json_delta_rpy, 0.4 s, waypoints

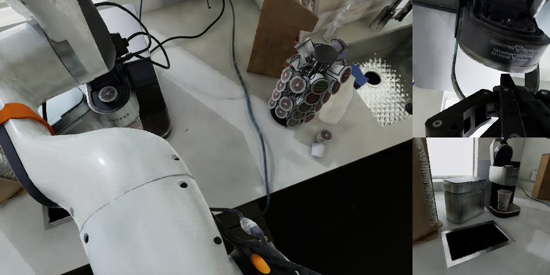R 745 19 417, 54 3 -84, -5 100 1, 0. Camera 226 -51 860, 32 -17 -93, -47 -88 0

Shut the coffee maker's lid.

{"arm": {"position": {"x": -37.5, "y": 2.7, "z": -11.9}, "rotation": {"roll": -0.2, "pitch": -9.4, "yaw": -1.5}}}
